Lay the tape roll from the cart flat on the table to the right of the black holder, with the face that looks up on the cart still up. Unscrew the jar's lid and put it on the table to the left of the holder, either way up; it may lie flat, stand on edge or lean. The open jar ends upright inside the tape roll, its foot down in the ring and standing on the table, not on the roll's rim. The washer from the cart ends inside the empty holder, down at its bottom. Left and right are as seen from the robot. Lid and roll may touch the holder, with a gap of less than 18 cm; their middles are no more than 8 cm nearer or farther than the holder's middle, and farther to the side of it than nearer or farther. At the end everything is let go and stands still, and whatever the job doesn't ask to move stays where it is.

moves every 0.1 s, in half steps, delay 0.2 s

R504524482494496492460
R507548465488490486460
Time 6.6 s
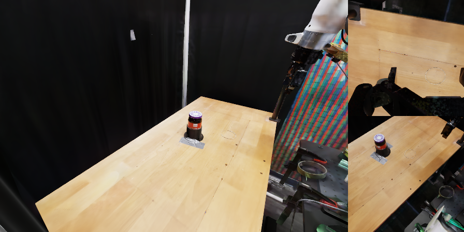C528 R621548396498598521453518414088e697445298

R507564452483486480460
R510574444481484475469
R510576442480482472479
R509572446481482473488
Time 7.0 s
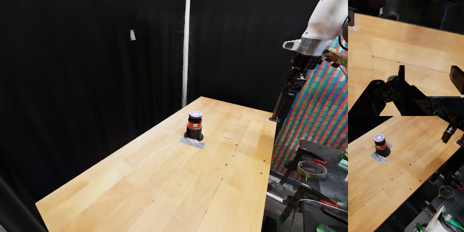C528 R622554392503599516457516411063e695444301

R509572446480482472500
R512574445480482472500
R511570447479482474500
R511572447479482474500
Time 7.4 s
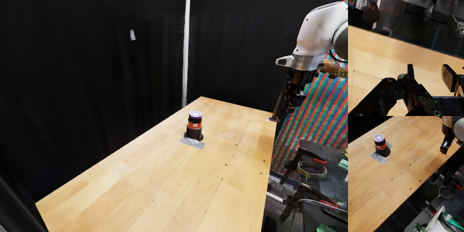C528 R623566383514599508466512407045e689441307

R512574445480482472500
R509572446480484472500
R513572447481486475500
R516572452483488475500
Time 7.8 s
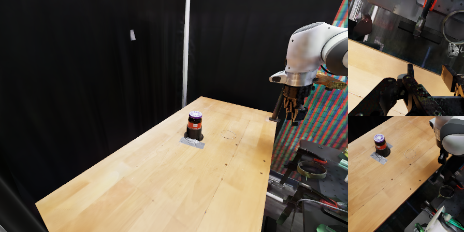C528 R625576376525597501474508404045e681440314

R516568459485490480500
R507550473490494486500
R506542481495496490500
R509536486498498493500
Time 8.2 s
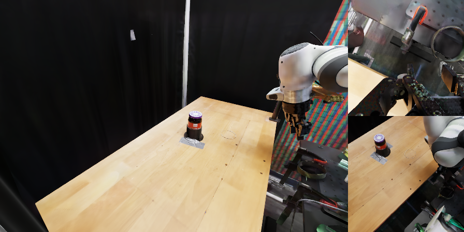C528 R629588367537593494482501402045e670439322

R508532488500500494500
R509528490
R511524491502500494500
R511520493
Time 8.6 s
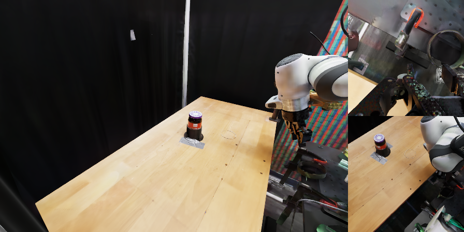C528 R631594364541591491483498402045e664440326

R509518492
R508516494
R508516494505500497500
R508516494
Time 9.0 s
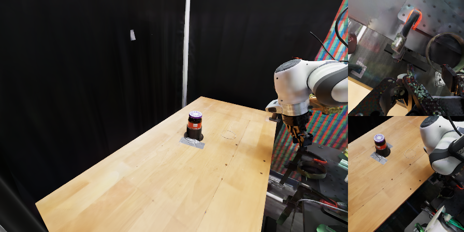C528 R633597362543590490482498402045e661441328

R506510496
R503506499
hold
hold
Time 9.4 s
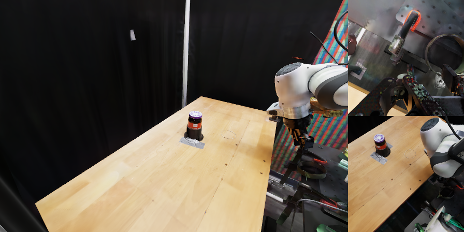C528 R634599361543590491482498402045e660441329

hold
R517516493502514501487
R533534483497530503487
R548548476494544506489
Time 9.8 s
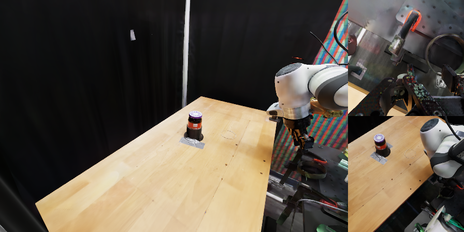C528 R634599361543590491482499402045e659441330

R557556474489554509500
R549558478491542508500
R539560483494526504500
R525550487495512503500
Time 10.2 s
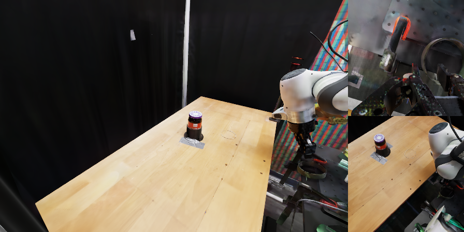C528 R640605358539591482464497407032e657442333

R516540489495506503500
R510526495497506501500
R506516500497506501500
R505508504499506502468
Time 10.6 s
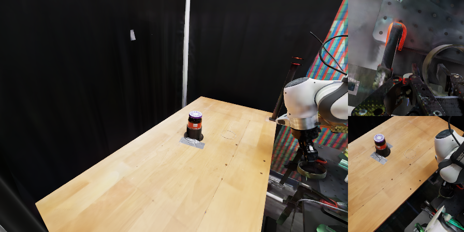C528 R644612355536591478459495409032e652445339

R503504505499506502468
R503500505499506502470
R503500505499506502480
R503500505499506502489
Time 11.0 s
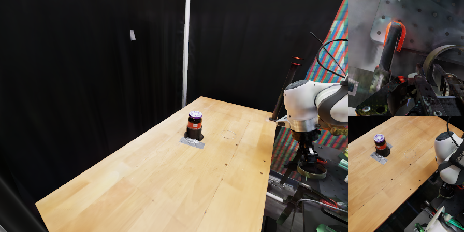C528 R644614355536591478459495409016e650446341

R503500505
R503500503
hold
hold
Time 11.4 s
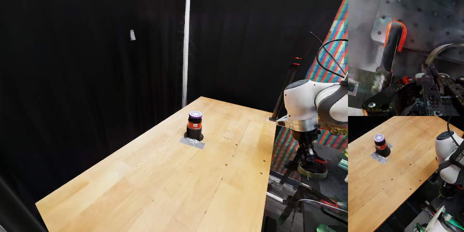C528 R644614355535591478457495410004e650446341

hold
hold
hold
R488458511
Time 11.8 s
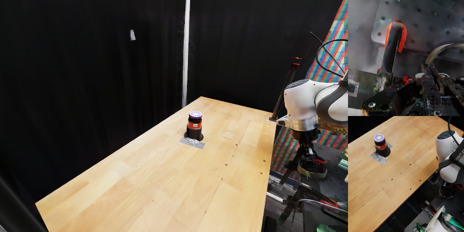C528 R645614355535591477456494411004e651446341

R474416523
R450394549502500501497
R427382569505502504497
R423404576509504505497
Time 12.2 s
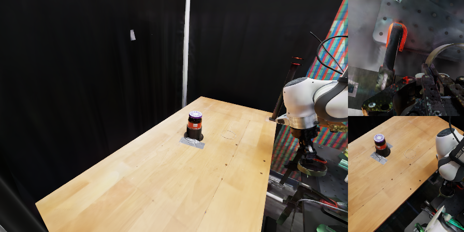C528 R643610357535591476456494410004e653445339

R426432573509506505497
R433456569508508502497
R436470567506508500497
R435476569507510498497
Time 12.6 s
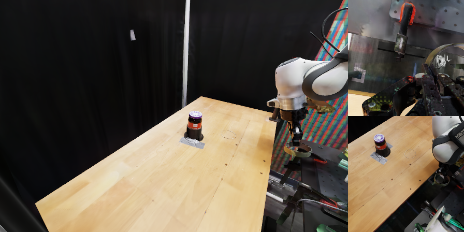C528 R632598368530593480454496411004e661441332

R433482571507510498497
R430488572505512497497
R430492572503512497497
R430494574503512497497
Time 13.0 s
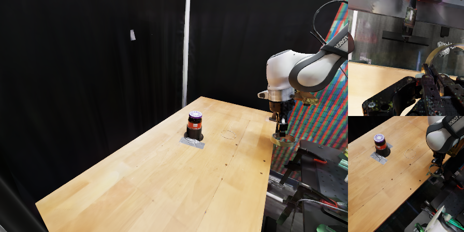C528 R624594378527595483452498412004e660442333

R428498573503510497497
R426500573501510496497
R425502570501510496497
R425504570501512496497
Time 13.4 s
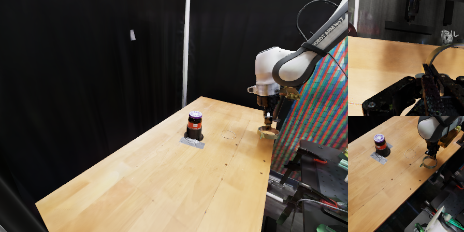C528 R613593390523596485449499414004e654444339

R422506571501512496497
R422506571501512496497
R422506571499512497497
R420506571499510497497
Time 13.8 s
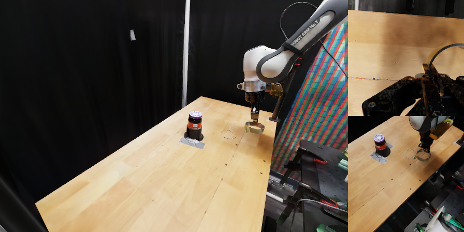C528 R602593401521597486446500416004e647448345

R420508571499510497497
R419508568501510498497
R417508568501510498497
R417508568501510498497
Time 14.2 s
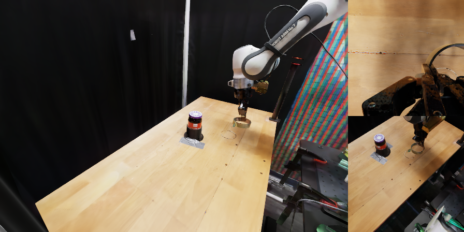C528 R592593412518597487443500418004e641453351

R437506545499510497497
R436508547499510497497
R431508549499510497497
R423506557499510497497
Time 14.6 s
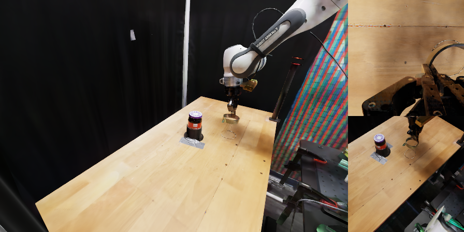C528 R583594422516598488441500419004e636459356

R418522557499510497497
R419540556499510497497
R425552549499510497497
R441544533499508497497
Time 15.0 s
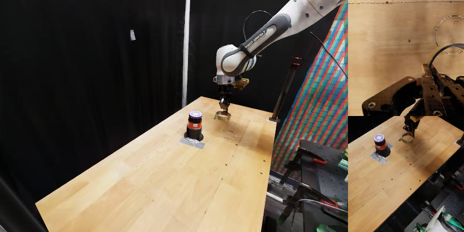C528 R575594430514598489439500421004e632465361

R453546521497506497497
R461544510497506497497
R467540504497506497497
R468536500497506497497
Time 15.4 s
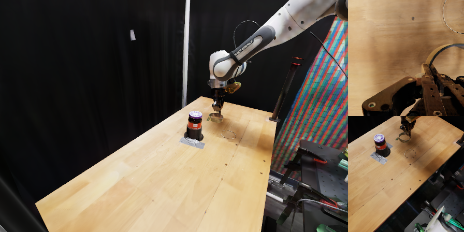C528 R569601437513599489438500422004e627474366

R471532499497504497497
R472526497497504497497
R472522497497504497497
R474520496497506497497
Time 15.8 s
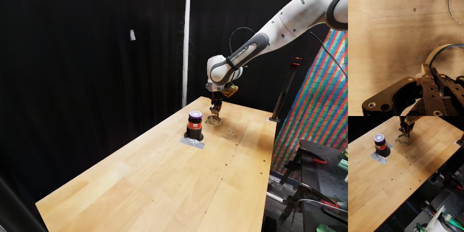C528 R567607438514598489437500422004e624479368

R474520496497506497497
R477520494497506497497
R478514491497504497497
R480508489497504497497
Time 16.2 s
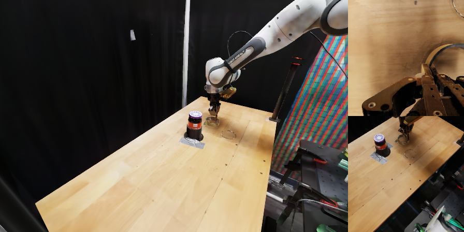C528 R566610439514598489437500422004e623482369

R481504487497504497497
R483500488497504497497
R483500488497504497497
R486502491
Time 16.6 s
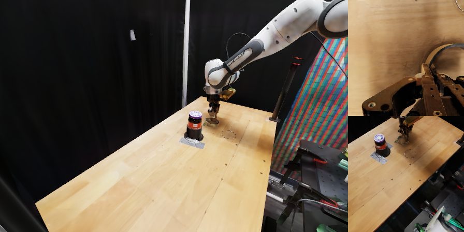C528 R565611440514598489437500422004e623483370

R491502495
hold
hold
R504500501
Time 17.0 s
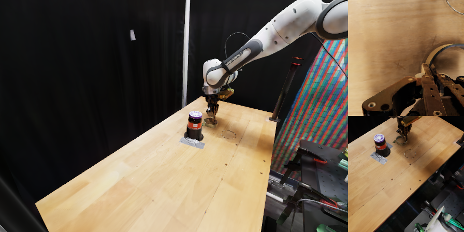C528 R563611438514598487436499423004e622484370

R504498501
R504498501
hold
hold
hold
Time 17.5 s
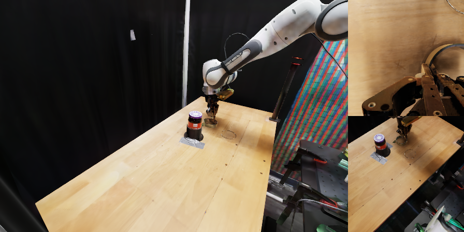C528 R563611438515598487436499423004e622485371

hold
hold
R501502498500500500525
R501504498500502500525
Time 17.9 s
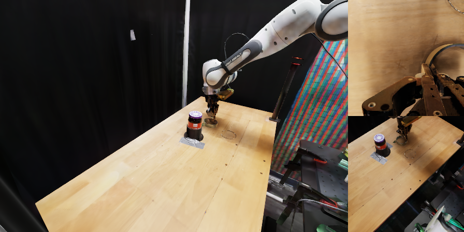C528 R563611438515598487436500423004e622485371

R497458503504508506523
R491412508510512509514
R477376493511524512540
R471358472513534513540
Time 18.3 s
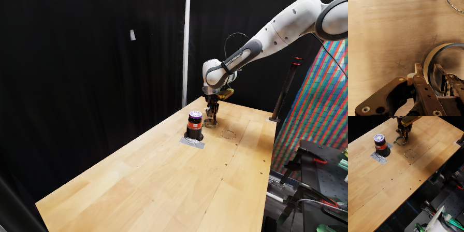C528 R563611438515598488435500424023e622485370

R466362443509544511540
R461374420507548511540
R455392405506552508540
R456404404504554508531
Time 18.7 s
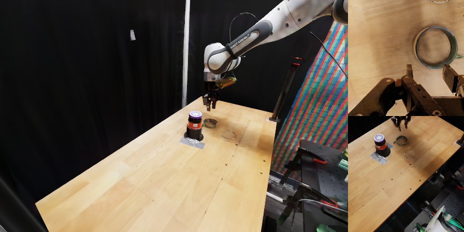C528 R556590439508600494423502436052e626474365

R455430405504552508523
R456452410503548505514
R464472423503542505505
R458490428503540505500
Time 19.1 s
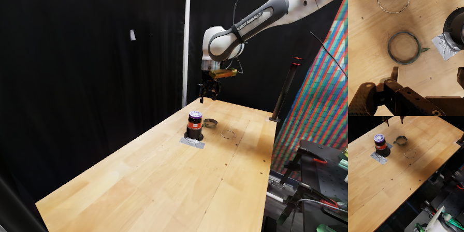C528 R547576427503600497409502458085e627465356

R453502430503538505500
R452508434503536505500
R464508448503528505500
R467508458503524505500
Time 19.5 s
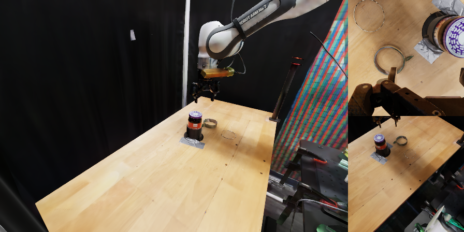C528 R539573417503600498403502476088e626463351

R473508468503522505500
R474508470503520505500
R475508473503516505500
R478510478501514504500
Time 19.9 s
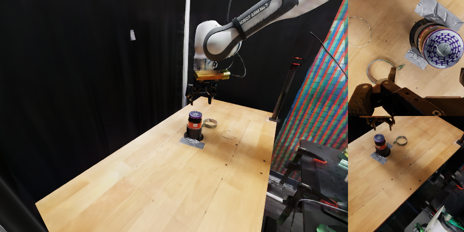C528 R534574410503600499401502488088e624463348

R481510481501512504500
R482512486501512504500
R481512487503510505500
R479512487503510505500
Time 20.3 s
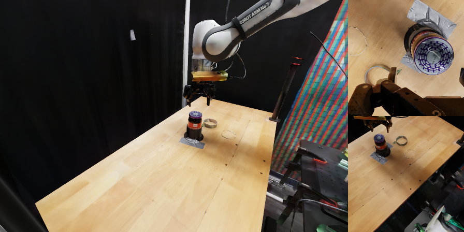C528 R531574406502600500400502494088e624463347

R481510487501508504500
R484510491501506504500
R489508496501504504500
R490508499
